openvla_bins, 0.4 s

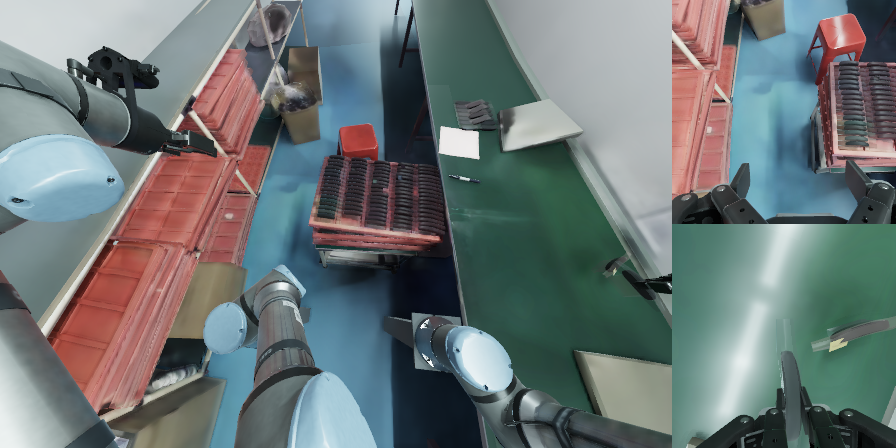R 871 169 541, 4 40 92, 96 -28 7, 17. L -323 -167 450, 7 -8 99, 100 7 -7, 88. Camera 1009, -5 -40 -92

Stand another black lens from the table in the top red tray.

42 102 154 127 120 108 0 128 128 128 128 128 128 255
